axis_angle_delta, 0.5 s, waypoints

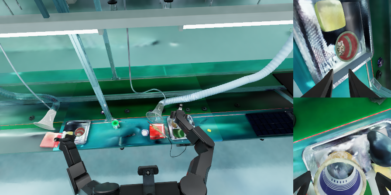R 606 -306 102, 33 -12 -94, -35 -94 0, 97. L 475 615 98, 64 11 -76, 76 -25 60, 23. Camera -55 2 1228, 63 -2 -77, -6 -100 -2

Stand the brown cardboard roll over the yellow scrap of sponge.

right position: -0.8 0.8 -2.0; rotation: 0.78 0.62 -0.06 0.6; gripper: 9.8
left position: 0.0 0.0 0.0; gripper: 2.4
